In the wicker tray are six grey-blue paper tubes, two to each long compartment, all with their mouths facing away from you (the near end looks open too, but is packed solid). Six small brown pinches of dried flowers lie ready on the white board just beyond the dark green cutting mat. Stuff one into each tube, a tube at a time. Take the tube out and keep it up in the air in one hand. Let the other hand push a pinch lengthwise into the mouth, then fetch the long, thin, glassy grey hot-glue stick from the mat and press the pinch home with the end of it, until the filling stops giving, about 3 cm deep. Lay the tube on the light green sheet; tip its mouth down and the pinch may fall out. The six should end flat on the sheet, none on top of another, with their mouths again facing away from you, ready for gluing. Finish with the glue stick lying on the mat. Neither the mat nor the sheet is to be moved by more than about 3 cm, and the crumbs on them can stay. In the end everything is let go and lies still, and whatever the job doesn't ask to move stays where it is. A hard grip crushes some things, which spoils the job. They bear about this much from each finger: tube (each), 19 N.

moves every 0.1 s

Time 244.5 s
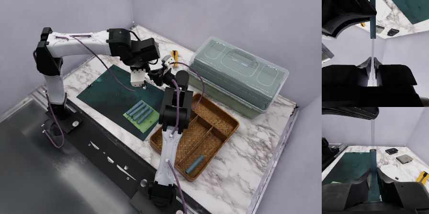C558 R484674407420489558559498581017 L480647408517575564402518505006

L499496500
L499496500
L499496500
L499496500
L499496500
L499496500
L499496500
L499496500
L499497500
L499497501
L499497501
L499498501
hold
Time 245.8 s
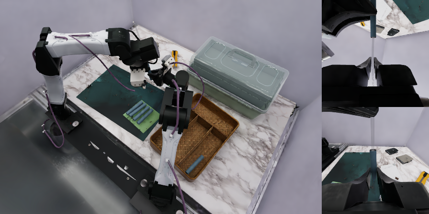C558 R484674407420489558559498581017 L480646408518575564402519505006

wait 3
L500502500
L500504500
L501504500
L501506500
L502510500
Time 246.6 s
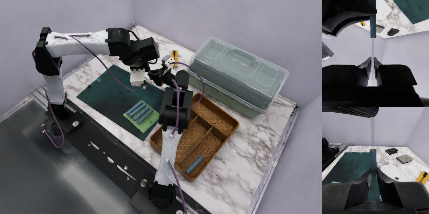C558 R484674407420489558559498581017 L480647408518575564402519505006

L503513499
L503513499
L503512499
L504512498
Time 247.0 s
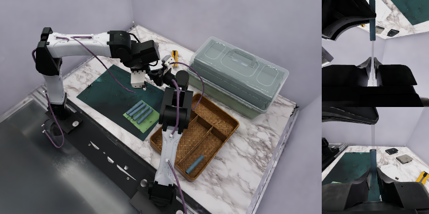C558 R484674407420489558559498581017 L480649408517575564402519505006

L504513498
L504513498
L504514498
L503511498
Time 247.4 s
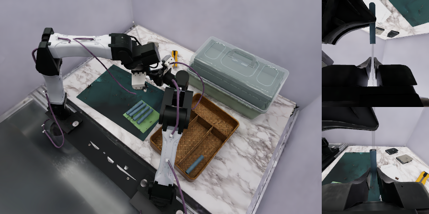C558 R484674407420489558559498581017 L481652408517575564402519505006

L503508498
L503506498
L502506498
L502507498
L502506498
L502506498
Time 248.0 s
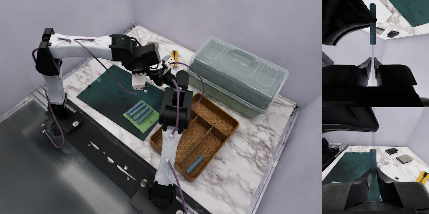C558 R484675407420489558559498581017 L481652408518574565402519505006

L502506498
L502505499
L501505499
L501505499
L501505499
L501504499
L501504499
L501504499
L501504499
L501504499
L501504499
L501504499
L501504499
L501503499
L500503500
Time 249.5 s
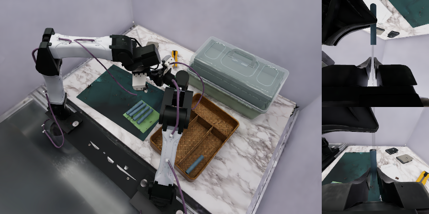C558 R484675407420489558559499581017 L481653408518574565402520504006

L500503500
L500502500
hold
L497496501
L494490502
R500498500 L492484503
R500498500 L491477504
L489470505
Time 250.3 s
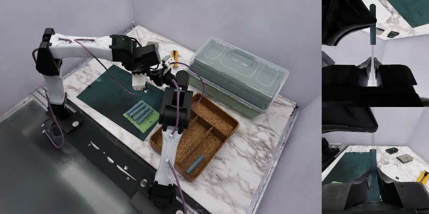C558 R484675407420489558559499581017 L481652408517575564402519505006

L488463506
L486455507
L483449510
R500504494493505500500 L477454515498494495495
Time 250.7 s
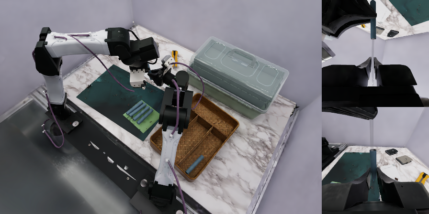C558 R484674407419489558559497581017 L480646407518577561402519505006

R500507488487511500500 L472464519494489492495
R500509482482516500500 L468477519490485488495
R500501483482519498500 L467484517488482485495
R502498485483520497500 L468488510487481481495
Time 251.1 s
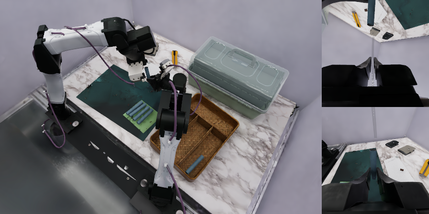C558 R483677401427498569568510572017 L474645412515582555404524490006

R504504485481521497500 L467493506487480480495
R505512483479521497500 L468500503487479479495
R506517482477522497500 L473503503487479478495
R505517481477522497500 L477504503487478477495
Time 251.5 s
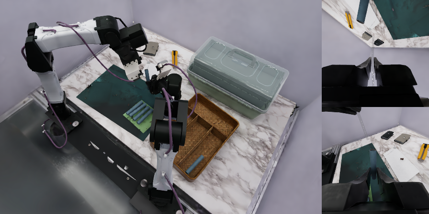C558 R483678396442514580581520555017 L465651412515588545410532469006

R505515479477521497500 L480504503488478476495
R506514478477521497500 L481503503488478476495
R506515477477521498500 L482504503488478475495
R506516476476522499500 L483503504488478475495
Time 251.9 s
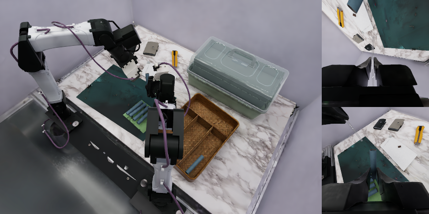C558 R483680390458531585590525535017 L458660411519592535424537447006

R506518474476522499500 L485504504488478475495
R506518473475522499500 L487504504488479475495
R506518471475522499500 L488504503488479475495
R506517471475523499500 L488504503488479476495
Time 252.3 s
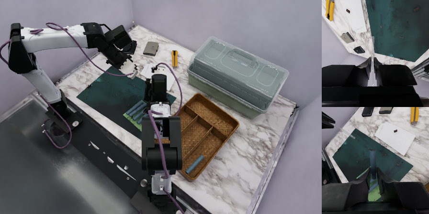C558 R482684383475550583595528512017 L452668411527593526442537427006

R506514472476523499500 L489504504488479476495
R507509475478523499500 L491504504489479475495
R507503478480523499500 L491505504489480475495
R507499479481523499500 L492505504489480475495
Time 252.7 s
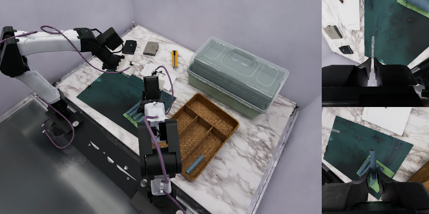C558 R483689375491568573596526487017 L445676410535592519464532412006

R506499478481523499500 L494503505489480475495
R505500476480523499500 L495503506489480475495
R505502475480523498500 L495504506489480476495
R506504474479523498500 L495504506489481476495
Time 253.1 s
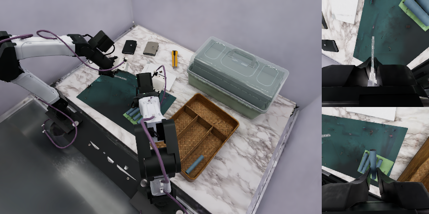C558 R482688369504579561591521466017 L439684409545588514487521403006

R506509472477523497500 L496504506490481476495
R506514470475524497500 L496504507490481475495
R506516469475523497500 L497503507491482476495
R506512474481518497500 L502495509495487480495
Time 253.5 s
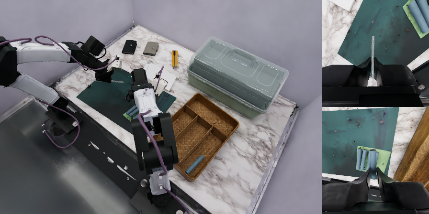C558 R482690364515589543583512446017 L433692408554583511509507401006

R507512478485514497500 L507493510498490483495
R506512483488511497500 L510492511501493485495
R504512487490509497500 L507495510502494487495
R503511490492508497500 L504496510502495489495
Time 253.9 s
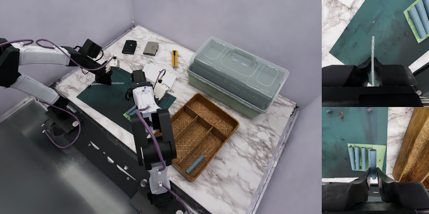C558 R483694359519593532578505437017 L433696407560579510517500401006

R503509492493506498500 L505493512503496490495
R503507493494506498500 L505492512503496490495
R504507494494505498500 L505493512503496491495
R504507494494505497500 L504496510502496492495
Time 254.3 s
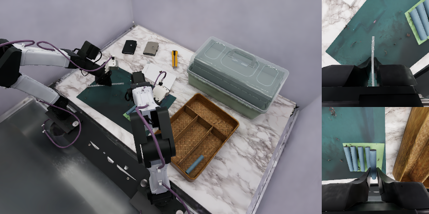C558 R483696357520594527575503434017 L433698408563577511520498402006

R503506495494505497500 L504496510502496493495
R503504496495504497500 L504493511503497494495
R503503497496503498500 L504491511504498494495
R503501497497502498500 L504489511504499495495
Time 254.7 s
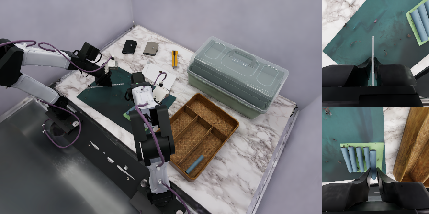C558 R483697357521594525574502432017 L433699408564576512522496402006

R503501497497501498500 L504489510504499495495
R503501497497501498500 L504489510504499496495
R503501497497501498500 L504489510504499496495
R503501497497501498500 L503490509504499496495
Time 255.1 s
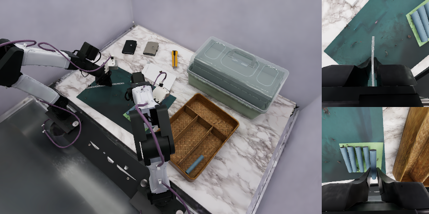C558 R483697357522595524573500432017 L433699409565575512522497403006

R503501498498501498500 L503491507504499497495
R502500499 L503492505503500497495
L503493503
L502496502
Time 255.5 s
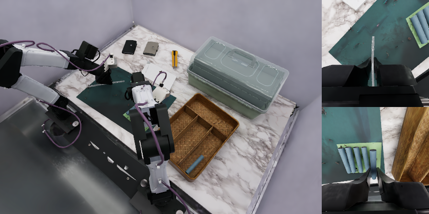C558 R484697356523595522573498431017 L434697410567573514523498403006

L501498501
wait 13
R500507498 L500506501
R500512497 L500512501
R501516495 L500517501
R501520493 L499522498
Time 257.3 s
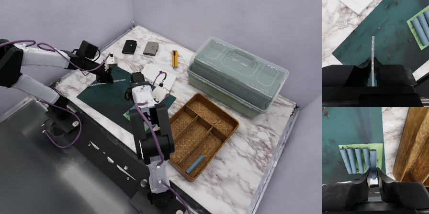C558 R483698357523594524573499431017 L435697412569571516523500403006

R501521492 L497525495498500502495
R501519495 L495525492497500503495
R500516496 L495522493497500502495
R499513497 L494520493498500502495
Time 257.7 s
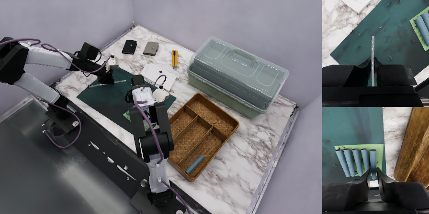C558 R483702357523594524573499432017 L435699413569571517523501403006

R499512498 L494520492497500503495
R498511499 L494519491497500503495
R499509498 L494518491497500503495
R500506499 L493516491497500503495
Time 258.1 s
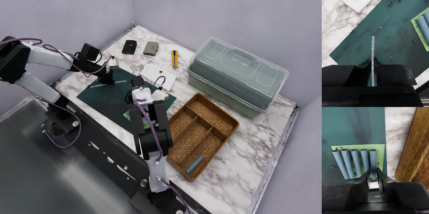C558 R483704357523595522573498432017 L436700413569570517523501403006

R500502500 L493516490497500503495
L493516490496500503495
L493516490496500503495
L493515491496500503495
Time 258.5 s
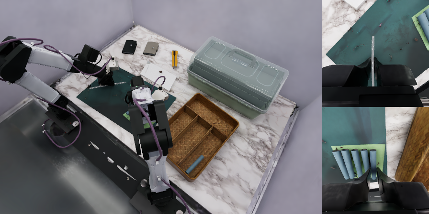C558 R483704357523595522573498432017 L435703411568572516523500403006

L496509494498500502495
R501502499 L499503498
R501502498
R501502498
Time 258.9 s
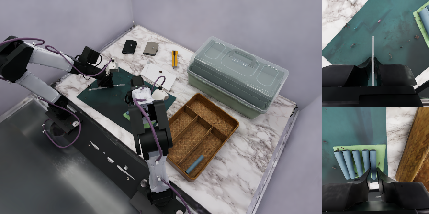C558 R482704358523594523573499432017 L434704410567572515523499403006

R501502497
R501502496
R501502496
R501501497
